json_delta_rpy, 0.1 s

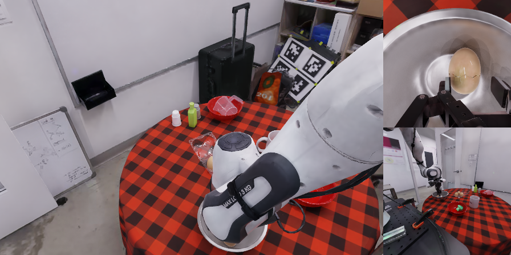R 541 181 48, 1 0 -100, 46 89 1, 56. Camera 302 505 750, 58 -51 -63, -69 -72 -4

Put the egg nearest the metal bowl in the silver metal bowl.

{"arm": {"position": {"x": 5.9, "y": -5.7, "z": 12.2}}}
